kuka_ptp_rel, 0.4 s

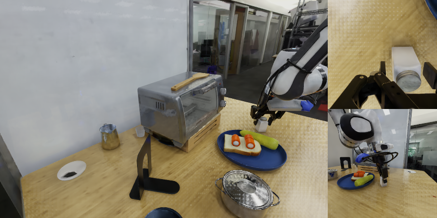R joints -8 14 -19 -142 2 168 21, 460 -260 40, 14 -16 -98, 76 65 0, 60. Camera 307 530 422, 66 -63 -41, -70 -71 -3

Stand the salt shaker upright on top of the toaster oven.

PTP_REL {A1 -0.10, A2 0.01, A3 0.06, A4 0.04, A5 0.18, A6 -0.14, A7 -0.22}
GRIP(16.0)
